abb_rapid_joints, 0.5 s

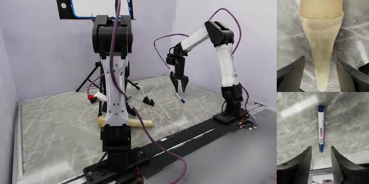R joints 3 112 78 -59 0 28, 319 -274 51, -3 0 -100, -41 -91 1, 37. L joints -29 91 50 -50 -13 -88, 216 187 31, 9 20 -98, 85 -53 -3, 62. Camera -389 486 431, 78 -50 -37, -54 -84 1
T_ROB_R: MoveAbsJ [2.9,111.6,78.4,-59.4,-0.4,27.6], vmax, fine, tool0;
T_ROB_R: g_MoveTo 36.7;
T_ROB_L: MoveAbsJ [-29.4,91.1,50.2,-50.0,-13.1,-87.7], vmax, fine, tool0;
T_ROB_L: g_MoveTo 62.3;

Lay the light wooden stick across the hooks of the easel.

T_ROB_R: g_MoveTo 35.8;
T_ROB_L: MoveAbsJ [-29.4,90.7,50.2,-50.1,-13.1,-87.7], vmax, fine, tool0;
T_ROB_L: g_MoveTo 21.2;
